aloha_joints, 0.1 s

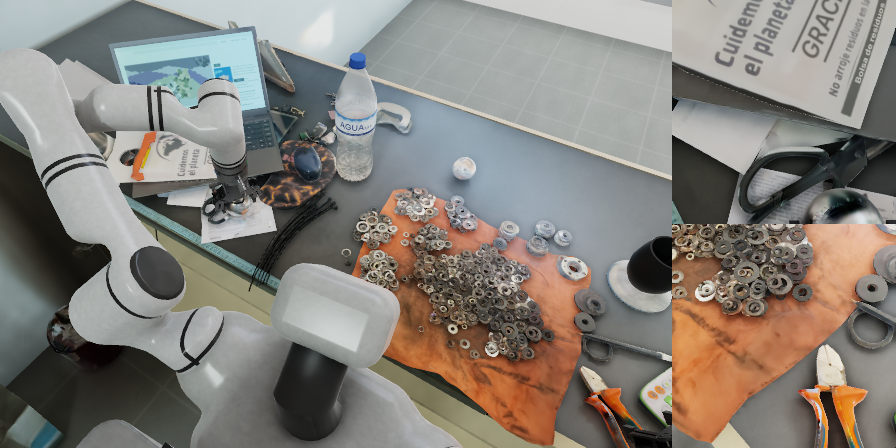R joints -11 54 -49 -96 -76 -106 138, 236 -396 74, 30 30 -91, 71 -70 0, 61. L joints -57 -31 136 113 89 80 -285, 316 379 33, 20 28 -94, 82 -57 0, 62. Camera -98 -88 711, 54 30 -79, 48 -88 -1
[-0.996, -0.539, 2.368, 1.966, 1.560, 1.404, -4.977, 0.99, -0.196, 0.949, -0.851, -1.679, -1.318, -1.852, 2.414, 0.98]

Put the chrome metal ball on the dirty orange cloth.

[-0.979, -0.552, 2.380, 1.954, 1.581, 1.387, -4.967, 1.00, -0.196, 0.949, -0.851, -1.679, -1.318, -1.852, 2.414, 1.00]
